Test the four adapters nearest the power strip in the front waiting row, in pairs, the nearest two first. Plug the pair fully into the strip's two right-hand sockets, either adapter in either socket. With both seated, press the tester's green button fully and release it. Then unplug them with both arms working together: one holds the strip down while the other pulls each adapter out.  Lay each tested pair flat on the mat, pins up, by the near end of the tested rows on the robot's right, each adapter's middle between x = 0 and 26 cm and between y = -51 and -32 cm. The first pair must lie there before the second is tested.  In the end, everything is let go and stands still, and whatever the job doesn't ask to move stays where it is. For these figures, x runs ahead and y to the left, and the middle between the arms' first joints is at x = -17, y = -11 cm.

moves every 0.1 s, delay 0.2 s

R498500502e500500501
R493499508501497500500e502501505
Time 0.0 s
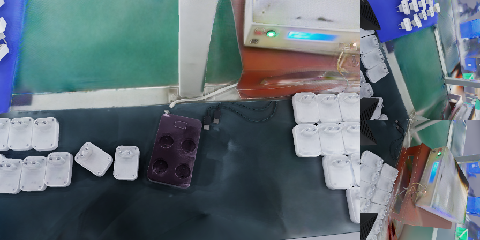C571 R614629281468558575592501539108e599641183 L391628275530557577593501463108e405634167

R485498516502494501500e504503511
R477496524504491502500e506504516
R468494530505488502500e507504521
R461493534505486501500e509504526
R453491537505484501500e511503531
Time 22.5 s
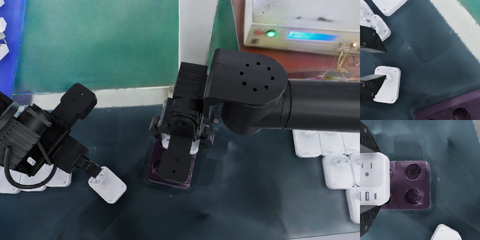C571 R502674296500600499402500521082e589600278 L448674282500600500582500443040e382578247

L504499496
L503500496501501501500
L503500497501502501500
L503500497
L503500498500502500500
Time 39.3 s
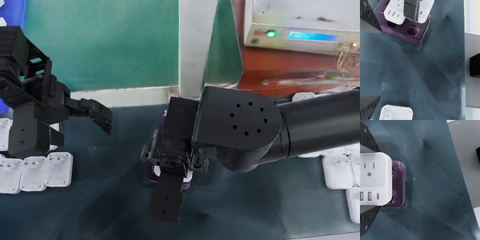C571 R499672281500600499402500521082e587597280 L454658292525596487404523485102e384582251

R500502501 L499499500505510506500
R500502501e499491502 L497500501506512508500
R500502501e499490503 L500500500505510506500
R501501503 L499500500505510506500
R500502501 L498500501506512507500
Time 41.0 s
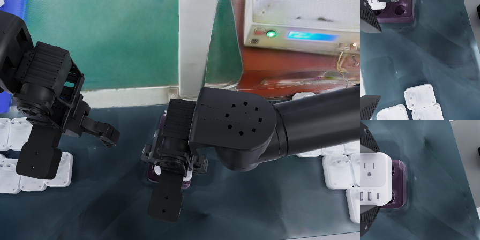C571 R499675281500600500402500521082e586595281 L452659292500600500402500521102e390578257

R500508500
R500507500
R500507500
R500506499
R500506500
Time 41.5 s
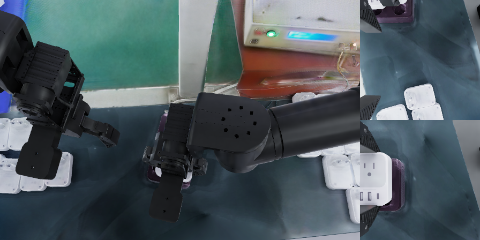C571 R499679281500600500402500521082e586597281 L452659292500600500402500521102e390578257

R500505500
R500504500
R500504499
R500504500
R500503500
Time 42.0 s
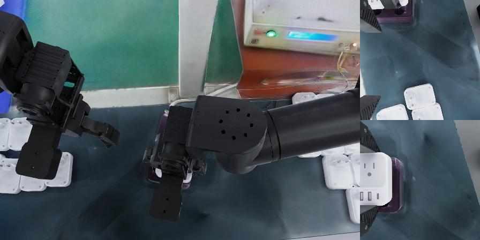C571 R499682281500600500402500521082e585598280 L452659292500600500402500521102e390578257

hold
R500502499
R500502500
R501503500
R500502500
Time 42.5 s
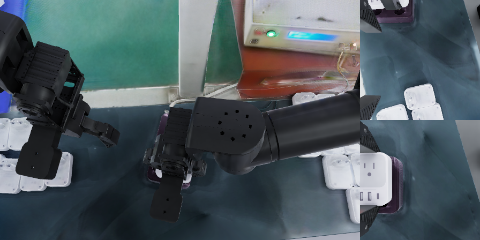C571 R499683281500600500402500521082e585598280 L452659292500600500402500521102e390578257

R500503500
R500503500
R501503500
R501503499
R501504499
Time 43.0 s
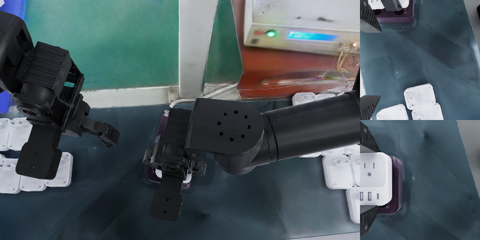C571 R498684281500600500402500521082e585599280 L452659292500600500402500521102e390578257

R500504500
R500503500
hold
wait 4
R500501500501500500521
R500501500501500500521
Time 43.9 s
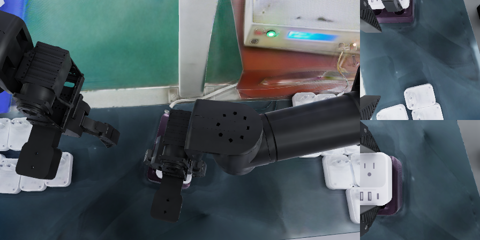C571 R499685281500600500402500521082e585599280 L452659292500600500402500521102e390578257

R500500500500500500519
R500498499500500500510
R500493500
R500487500
R500484501
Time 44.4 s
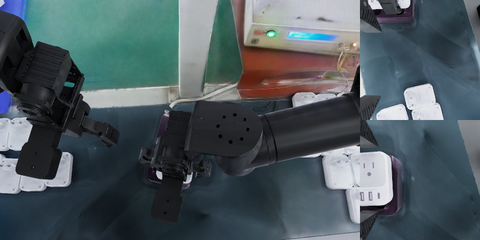C571 R499685281500600500402500521102e585599280 L452659292500600500402500521102e390578257

R501484501
R501484501
R500484502
R500487502
R501493502
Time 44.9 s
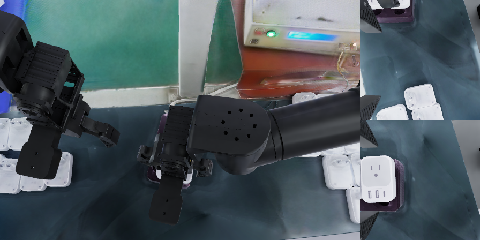C571 R499678281500600500402500521103e586596281 L452659292500600500402500521102e390578257

R501497501
hold
hold
R502498505501500501500e504499499
R506495518506499503500e513497495
R512491536513498506500e525493490
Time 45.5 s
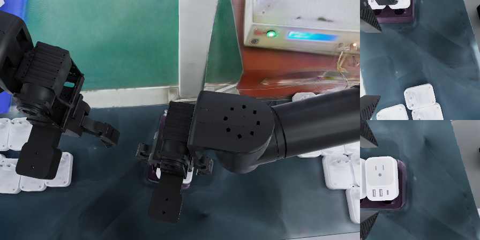C571 R499676281500600500402500521103e587595280 L452659292500600500402500521102e390578257

R520485549518497508500e536490484
R530479557521496507500e544488477
R540473559524494506500e548487470
R547467557527493504500e551486462
R555465549527492500500e549486456
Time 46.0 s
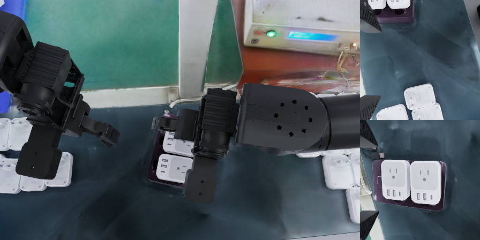C571 R505670300488596524402484513103e600592275 L452659292500600500402500521102e390578257

R559466538525492497500e545487452
R563469529522493494500e539488449
R562474519519493491500e532491449
R558479512516495490500e525493452
R550484506512496490500e519495459
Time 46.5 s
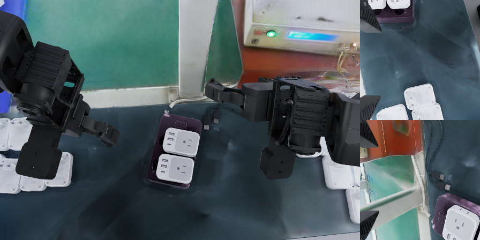C571 R534652326480574564402485486103e625585252 L452659292500600500402500521102e390578257

R538490501508497492500e512497468
R523494500504499495500e507498480
R510497500e503499492
R502498501
hold
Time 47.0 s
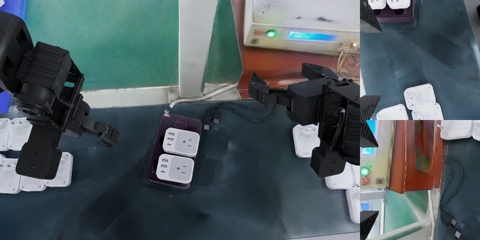C571 R552646329484565574402500479103e633583236 L452659292500600500402500521102e390578257

hold
hold
R501500506501500500460
R501501512501500500460
R501501515500500500460
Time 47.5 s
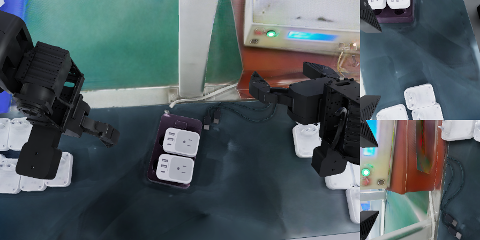C571 R553646329484565575402500479103e634583236 L452659292500600500402500521102e390578257

R500501515500500500460
R500500514500500500460
R500500513500500500460
R500499510500500500460
R499499508500500500470
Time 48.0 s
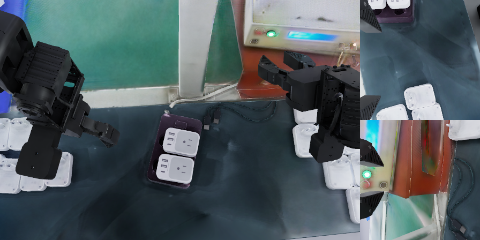C571 R553646336485564575402500479038e632583240 L452659292500600500402500521102e390578257

R499500509500500501484
R500500509
R501500509
R500500508
R500499507
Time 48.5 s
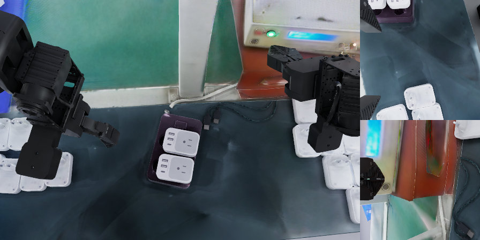C571 R553646340484564575402500480000e631583243 L452659292500600500402500521102e390578257

R500499506
R500499505
R499500505
R500499505
R500499504
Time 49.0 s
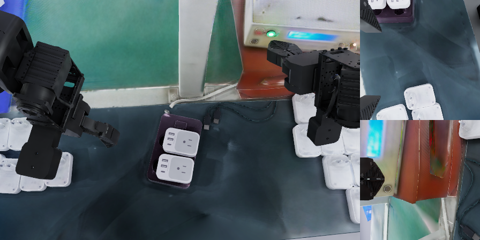C571 R553647344484564575402500480000e630583245 L452659292500600500402500521102e390578257

R500499504
R499500503
R499499503
R499499503
R500499503
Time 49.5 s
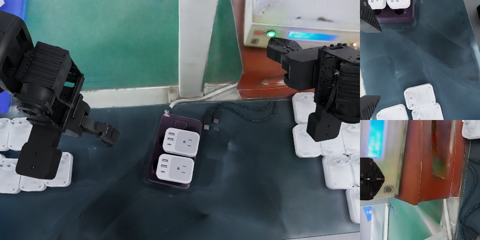C571 R553647345484564575402500480000e629583246 L452659292500600500402500521102e390578257

R500500502
R500500502
R499499503
R499499503
R499499503
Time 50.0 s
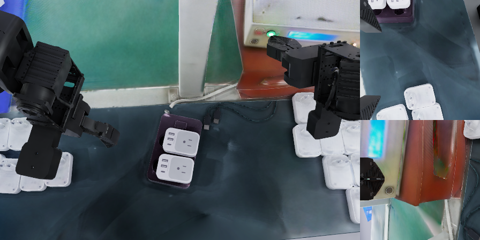C571 R553647346484564575402500480000e629583246 L452659292500600500402500521102e390578257

R500500503
R500499503
R500499503
R500499503
R500499502
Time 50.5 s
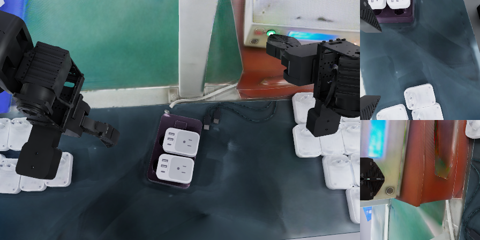C571 R553647348484564575402500479000e628583247 L452659292500600500402500521102e390578257

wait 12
R501499502
R501499503
R501499503
R501498503
R502498503
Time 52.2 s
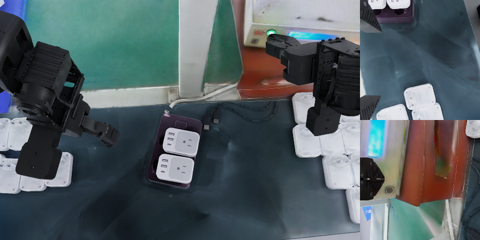C571 R553647348484565574402500479000e628583248 L452659292500600500402500521102e390578257

R502498503
R502498503
R502498503
R502498503
R502498503
R502498503
R502498503
R502498503
R502498503
R502498503
R502498503
R502497500
R501497497
R501497495
R500496493
R500493492
R499491491
R499489490
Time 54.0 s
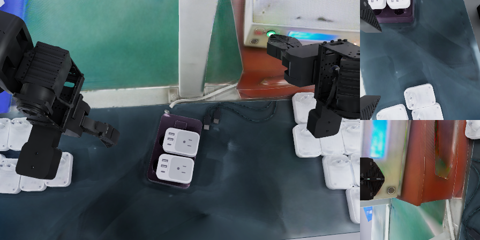C571 R553645346484564575402500480000e629582246 L452659292500600500402500521102e390578257

R499488490
R499493494
R499499497
R499502497
R499502497
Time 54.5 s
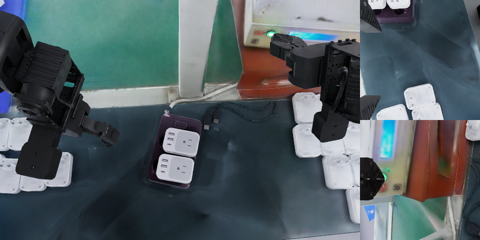C571 R553640343484564575402500480000e630581244 L452659292500600500402500521102e390578257

R499502497
R500502498
R500502498
R500502499
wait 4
R495508495497499502500e499501502
R480529483488497508500e497503506
R461552468478494517500e494507512
R448563454471494524500e492510516
R444561446467497529500e490513517
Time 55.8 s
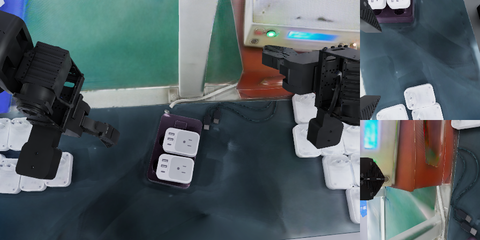C571 R547649337475571566404488477000e629582245 L452659292500600500402500521102e390578257

R444549447467500531500e489515518
R452536456469504529500e489516517
R462525470474507526500e489515514
R474516482481507520500e491512510
R487511491489505511500e495508506
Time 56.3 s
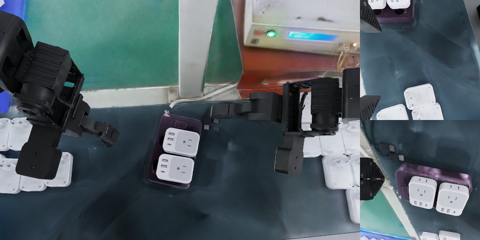C571 R519671312434572522427432499000e624588253 L452659292500600500402500521102e390578257

R495505497496502504500e498503503
R499502500
R500500502
R500499502
R499499502
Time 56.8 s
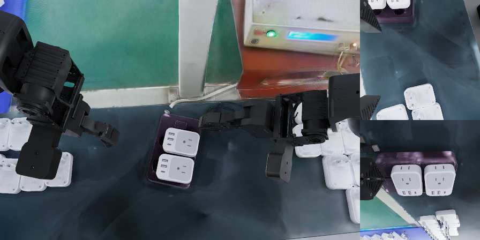C571 R514675307425564516437423514000e622591255 L452659292500600500402500521102e390578257

R499499502
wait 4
L505502501e505499505
L519506505499500501500e516499515
L537513508e531499527
L554520508498500501500e544501534
L563525507e555503536
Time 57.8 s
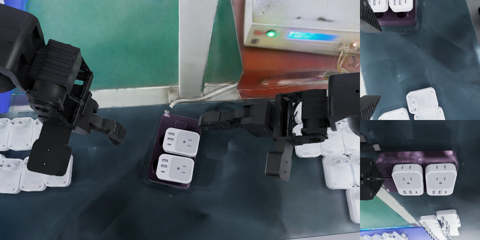C571 R514675308425564516437423514000e622591256 L458660294500600500402500521102e395578262

L569527504499499500500e560505532
L569527500e561507526
L563525496500500500500e557508519
L551521495501500500500e546507512
L531514496e529504506
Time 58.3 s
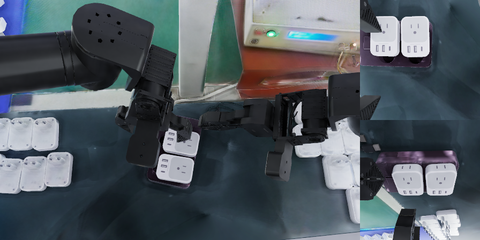C571 R514675308425564516437423514000e622591256 L491672298500600499402500520102e421579278

L512506497e511502502
L501502499
hold
hold
hold
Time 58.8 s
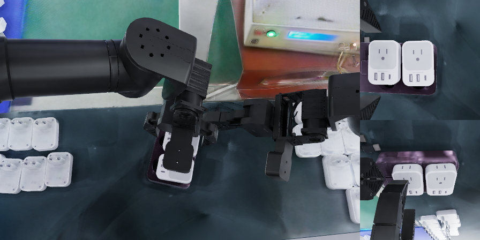C571 R514675308425564516437423514000e622592256 L502676297500600500402500520102e432581281

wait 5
R498506500 L501505500
R495511501 L501509499
R494515499 L501511499
R495516499 L501512499
R496514499 L501510500e499512500
R498511498 L501509500e498513500
R500509498 L501509499
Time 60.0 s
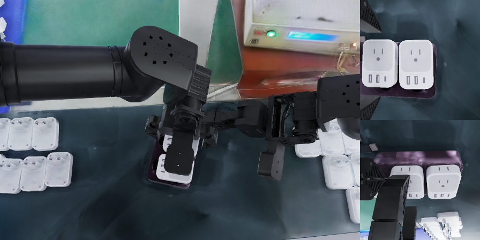C571 R511679309425564517438423514000e620594258 L503681297500600500402500520102e433583281

R501509498 L501509500
R501509498 L500508500
R501507498 L500505500500500500460
R501505498 L500502500500500500460
R501505497 L500501501500500500460
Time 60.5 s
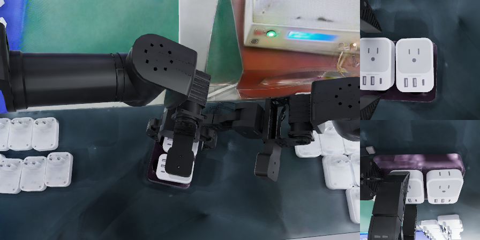C571 R510682309424563517438423514000e618595259 L503685297500600500402500520100e433587281

R502505497 L500501501501500500460
R502505497 L500501501501500500460
R502504497 L500501500500500500460
R502504497 L500500501
R502505497 L500499501
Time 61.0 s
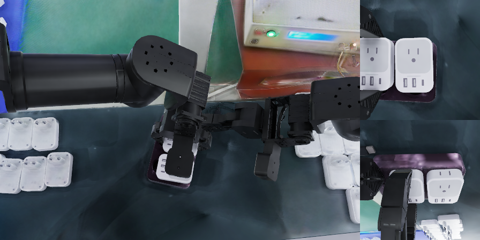C571 R510682309424563517438423513000e618595259 L503685297500600500402500520082e433588281

R502505497 L500496501e496505499
R502504497 L500492500e495505499
R502504497 L501487500
R502504497 L501483501
R502504497 L501483501
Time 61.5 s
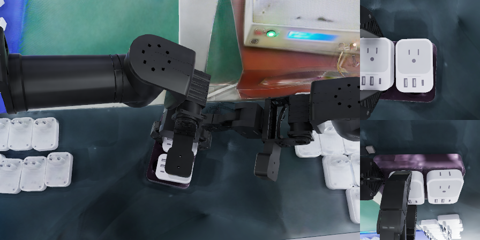C571 R510682309424563517438423513000e618595259 L503684296499600500402500520082e432589281

R502504497 L501482501
R502503497 L501482501
R502503497 L501486501
R505498497 L501488500500500497490
R507493496 L502488499500500495490e486502497
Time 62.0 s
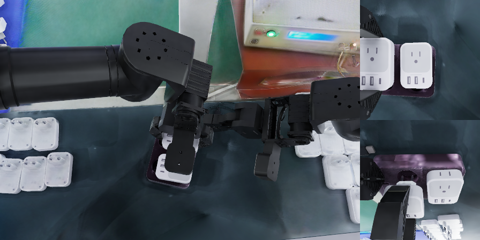C571 R510682309424563517438423513000e618595259 L503676297500600500402500520082e430586281

R508489496 L503489499499499490490e478504495
R506485496500500502500 L504492495498499486490
R507485496501499505500 L502493496498499486490
R507486496501498507500 L504493495498499486490
R509489496501498506540 L504493496498499486490
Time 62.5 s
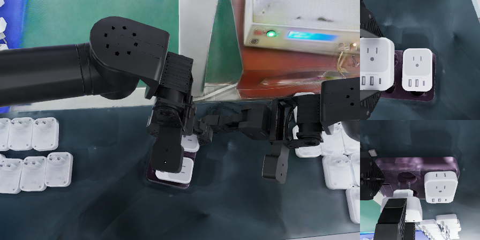C571 R514679307424563516438422513000e621593256 L504672296515599499403515518082e421586278

R510489496501498506540 L503494495498499486490
R510489495501498507539 L503494496498499486490
R510489495501498507521 L503493495498499487490
R510490495501498507509 L504493496499498487490
R510490495501498507500 L504493495499499486490
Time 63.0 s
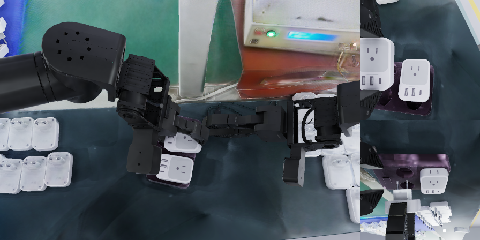C571 R518673304416553513448415510040e624592253 L506669295540592497410540515082e409590272

R510490495501498507500 L503494495498499486490
R510490495501498507500 L503494496498499486490
R510490495501498506500 L503494496498499486490
R510490494501498506500 L502493495498498486490
R510490494501498507500 L502493496498498486490
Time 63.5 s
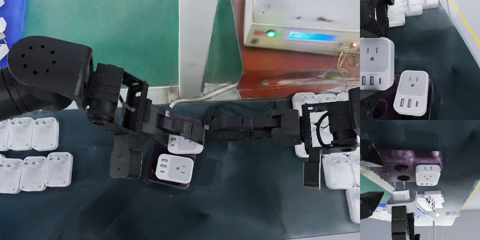C571 R522669301410542510458409507045e626592250 L508667293562578498422562512082e399594265

R510491494501498507500 L503494495498499486490
R509490494500498507500 L503494496498499487490
R509489494500498507500 L502494497498499487490
R507489494501498506500 L502494497498498486490
R505488493501498506500 L501494497498498486490
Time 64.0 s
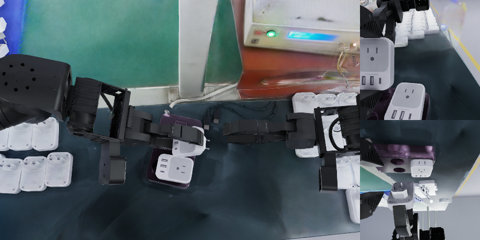C571 R527664297405530506470405504045e627593248 L510663291580560498440580508082e393599259

R501487492501498507500 L502494497498498487490
R499488492501498507500 L502494497498499487490
R497488492501498507500 L502495497498499486490
R495487492501498507500 L502495498497498486490
R493488492501498507500 L502495498497498487490
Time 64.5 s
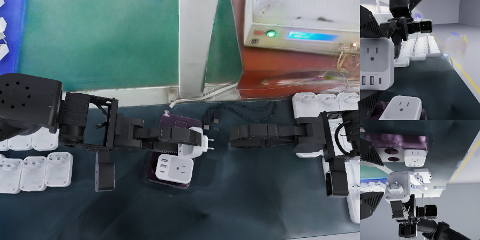C571 R528659294402520503480402503045e627593247 L511660290592540499460592505082e390603254

R492488493501498507500 L502495499498498487490
R494492496500498504500 L501497500499499492490
R494492497501498505500 L502496500499499492490
R493489496501498507500 L505491500499498488490
R491489497501498506500 L507492499498498488490
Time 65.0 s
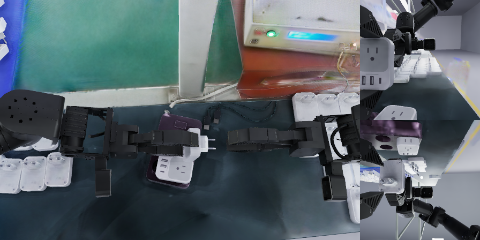C571 R526654290400509499491400501045e627594248 L512658289599517501483599502082e389609251

R490488499501498505500 L508491499498499490490
R492489500501499504500 L506492500499499493490
R492489499 L506491501
R491487500 L508489501
R494489501 L507489500
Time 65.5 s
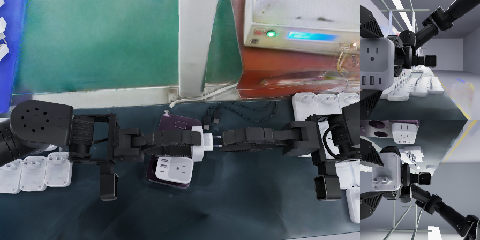C571 R522650289400501497499400500045e625595250 L515654289600500503500600500082e391612251

R495489501 L507489500
R493489501 L508489501
R495490501 L506490501
R498494501 L503494501
R500496501 L501497501
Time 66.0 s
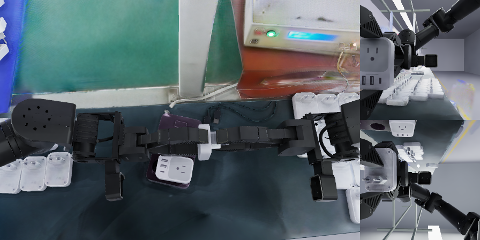C571 R518646289400501497499400500045e626594250 L519651289600500504500600500082e391612251

R500496501 L501496501
R500496501 L501496501
R500496501 L501497501
R500498501 L500498500
hold
hold
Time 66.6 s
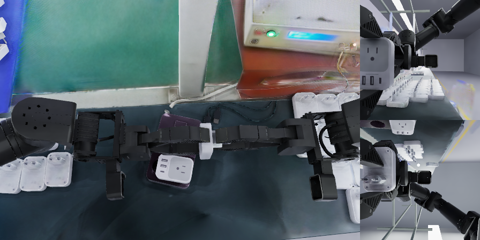C571 R518645289400500497500400500045e626594249 L519650289600500504500600500082e392612252

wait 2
R500500500500500500460
R500500500500500500460
R500500500500500500464
R500500500500500500483
R500500500500500500487
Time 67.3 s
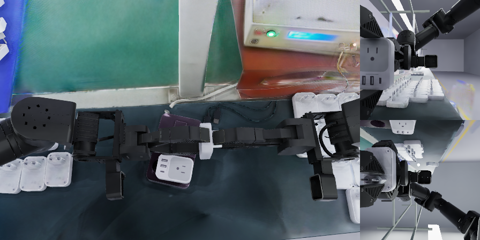C571 R518645289400500497500400500016e626594249 L519649289600500503500600500082e391612252

R500500500500500500487
R500500500500500500487
L500500500500500500521
L500500500500500500521
L500500500500500500519
L499501500500500501510
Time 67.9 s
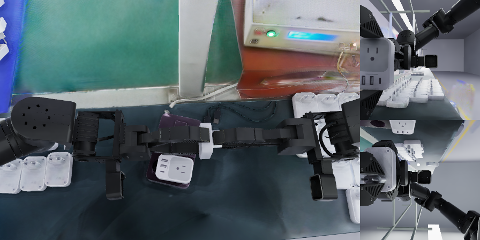C571 R518645289400500497500400500014e626594249 L519649289600500503500600500083e391612252

R506500501 L493501500
R512501501 L488501500
R514504502500500496490 L488503499500500502500
R513506503500500492490 L490505499501501504500
R513506505500500489490 L493505497501501507500
